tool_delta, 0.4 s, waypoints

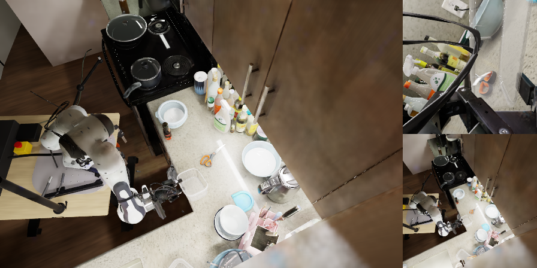R -100 1346 411, 88 2 47, 21 87 -44, 60. Camera 1432, 0 88 47, 100 0 0

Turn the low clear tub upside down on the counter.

R516455508502500391460
